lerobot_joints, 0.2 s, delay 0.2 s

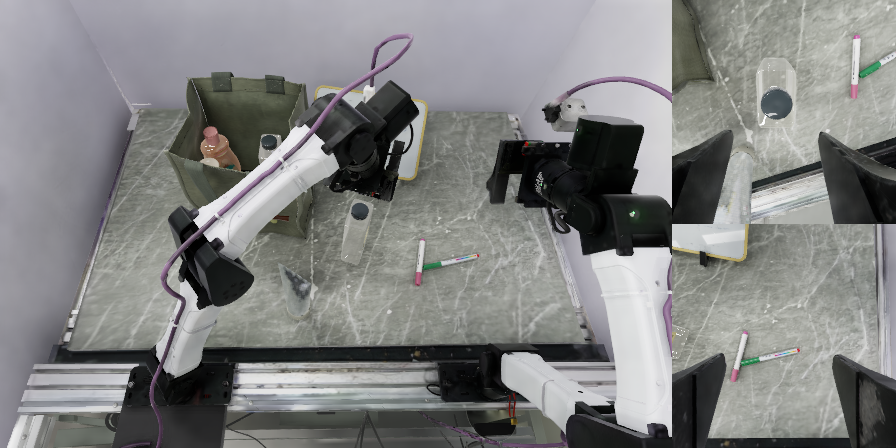R joints 1 59 76 -52 0 0, 280 -301 319, 82 2 -57, 2 -100 0, 88. L joints -51 123 141 -81 -13 -30, 305 -42 252, 44 -20 -87, -32 -95 5, 72. Camera -126 34 852, 51 -4 -86, -1 -100 4
{"right_j1.pos": 0.9, "right_j2.pos": 59.3, "right_j3.pos": 76.4, "right_j4.pos": -52.4, "right_j5.pos": -0.4, "right_j6.pos": -0.1, "right_grip.pos": 97, "left_j1.pos": -51.0, "left_j2.pos": 123.5, "left_j3.pos": 140.5, "left_j4.pos": -80.7, "left_j5.pos": -13.1, "left_j6.pos": -30.2, "left_grip.pos": 79}

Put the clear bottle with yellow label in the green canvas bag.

{"right_j1.pos": 0.9, "right_j2.pos": 59.3, "right_j3.pos": 76.4, "right_j4.pos": -52.4, "right_j5.pos": -0.4, "right_j6.pos": -0.1, "right_grip.pos": 97, "left_j1.pos": -51.1, "left_j2.pos": 127.3, "left_j3.pos": 139.6, "left_j4.pos": -81.3, "left_j5.pos": -13.0, "left_j6.pos": -30.5, "left_grip.pos": 80}
